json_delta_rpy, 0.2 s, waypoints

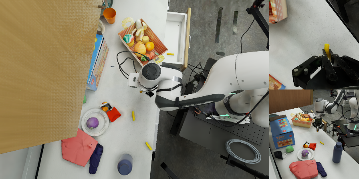R 525 149 62, 2 1 -100, -89 46 -2, 12. Camera 496 343 995, 8 -18 -98, -91 -41 0

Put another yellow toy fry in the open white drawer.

{"arm": {"position": {"x": -47.4, "y": -65.2, "z": 30.0}, "rotation": {"roll": -0.9, "pitch": -0.1, "yaw": -5.8}, "grip": 0.00}}
